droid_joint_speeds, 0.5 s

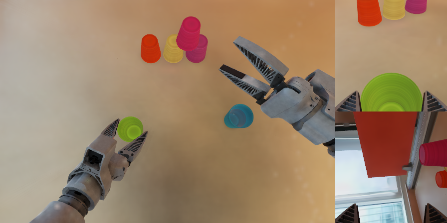R joints -70 -16 16 -108 120 -54 -13, 500 -104 262, 71 70 -8, -11 -1 -99, 85. L joints 86 63 12 -139 -56 29 27, 375 147 73, 64 -30 -70, -42 -91 0, 83. Camera 298 61 626, 23 -5 -97, -4 -100 4

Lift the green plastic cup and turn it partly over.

[0.00, 0.00, 0.00, 0.00, 0.00, 0.00, 0.00, 0.29, 0.23, -0.06, -0.70, 0.01, -0.80, -0.04, -0.35, 0.36]
